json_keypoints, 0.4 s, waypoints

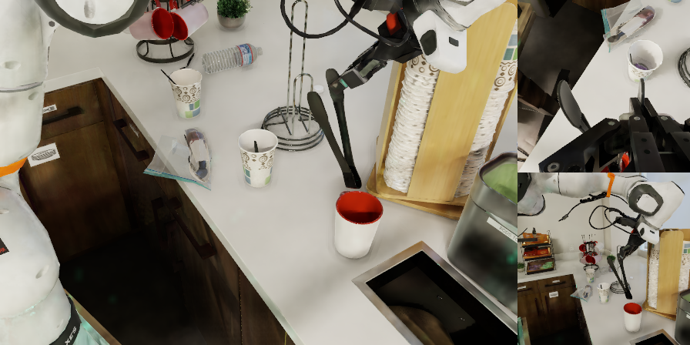R 543 -131 343, -16 61 -77, 98 22 -3, 6. Camera -74 -494 768, 56 50 -66, 66 -75 0
{"arm": {"points": [562.3, -205.1, 435.6, 529.7, -134.2, 343.4, 555.3, -128.5, 342.6]}}

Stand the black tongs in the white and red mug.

{"arm": {"points": [580.1, -220.5, 422.4, 550.2, -146.5, 332.2, 570.1, -142.4, 331.3]}}
